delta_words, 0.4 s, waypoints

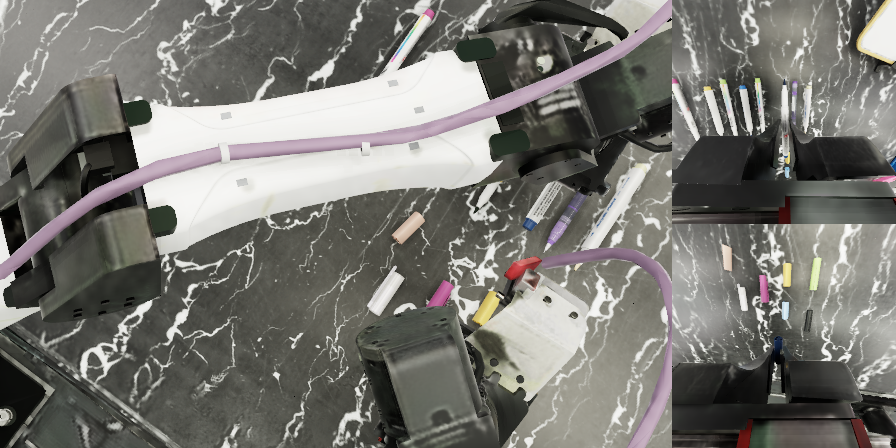R 62 688 -4, 14 91 39, 84 10 -54, 10. L 184 684 197, 39 86 33, 82 -15 -56, 9. Camera 760, -2 98 19, 100 2 0

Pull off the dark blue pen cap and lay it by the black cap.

R left 6 down 34 near 12 tipnear 5 cw 2 tipright 4 close 10 L left 8 down 36 away 6 tipaway 5 tipleft 7 close 9
